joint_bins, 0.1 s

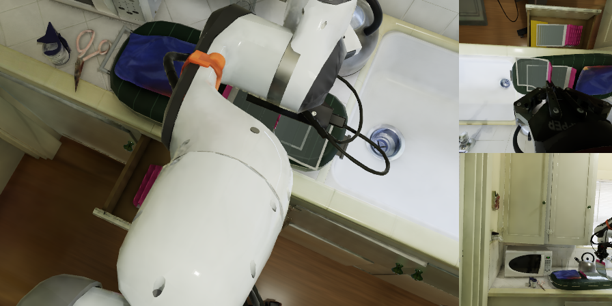R joints 4 1 -21 -123 2 122 -3, 512 -151 226, -3 3 -100, 26 96 2, 4. Camera 171 -82 997, 28 3 -96, 12 -99 0

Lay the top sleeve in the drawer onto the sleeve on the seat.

129 130 129 127 129 130 130 0
